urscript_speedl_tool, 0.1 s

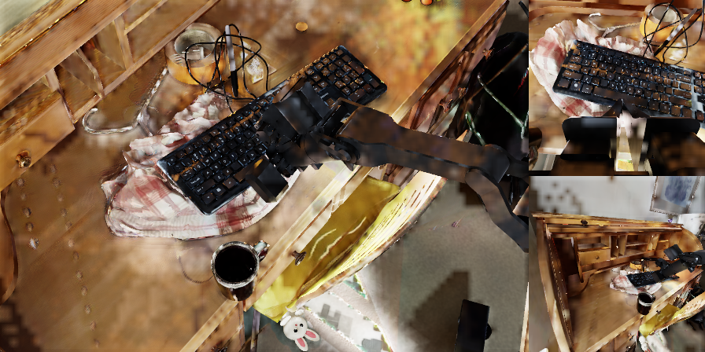R 16 966 620, -50 78 38, 59 -1 81, 0. Camera 1049, 0 86 51, 100 0 0

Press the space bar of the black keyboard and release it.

speedl(in_tool([0.003, 0.000, 0.020, 0.00, 0.04, 0.01]), a=5)
rq_move(255)
